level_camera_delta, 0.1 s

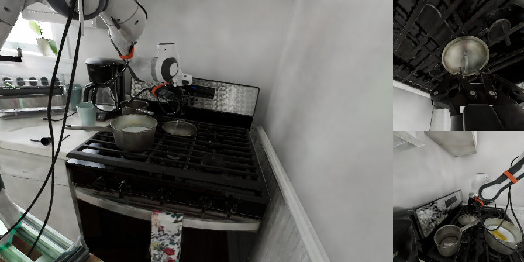R -50 342 933, 20 95 22, -71 -2 70, 45. Camera 462, 5 41 91, 99 -12 0

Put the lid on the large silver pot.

R505499500499500500499
